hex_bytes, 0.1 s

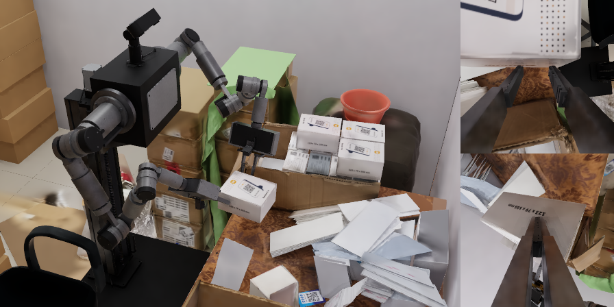R -15 1124 1369, 73 62 28, -63 44 64, 0. L 55 1123 1505, -18 92 -34, -89 0 45, 31. Camera 1331, 0 56 83, 100 0 0

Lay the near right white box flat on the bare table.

858817804800800800FFF8188038527FC800809AB0
